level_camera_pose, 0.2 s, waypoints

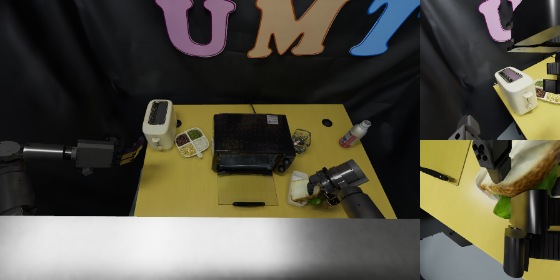R 448 876 261, -62 78 -9, -76 -57 30, 1, tips -59 -75 129, -64 -105 128, -35 -83 61, -6 -90 64. L -378 652 404, -32 44 84, 94 7 32, 128, tips -62 48 146, -95 191 126, -74 219 119, -11 105 32. Base. Camera 957, 0 85 53, 100 0 0
R612719315438578491424443530001t500500500i500500500m500500500r500500500 L405663351468544584594507532128t500500500i500500500m500500500r500500500 B500500500

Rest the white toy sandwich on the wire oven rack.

R613717315438578491424443530000
